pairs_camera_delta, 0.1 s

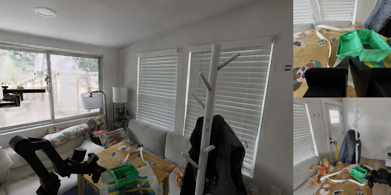R -259 443 889, 75 33 57, 56 13 -82, 1. Camera 653, 4 -99 -15

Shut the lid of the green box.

position x=+0 y=+0 z=+0 rotation rx=+0.1 ry=+0.0 rz=+0.0 grip=+2
